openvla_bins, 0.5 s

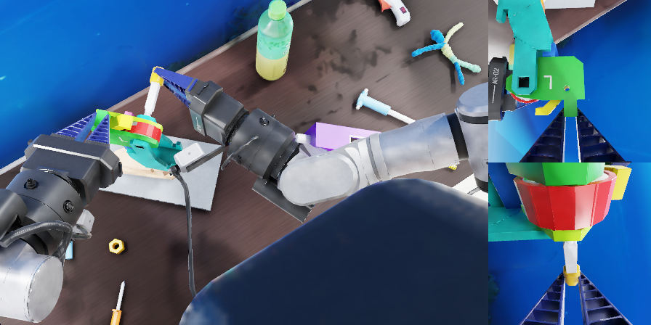R -134 -138 749, -86 -50 15, 0 -28 -96, 20. L -211 -62 684, 16 -61 77, -98 -19 6, 16. Camera 878, 0 -29 -96

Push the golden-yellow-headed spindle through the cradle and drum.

127 134 126 128 128 128 0 128 128 128 128 128 128 0
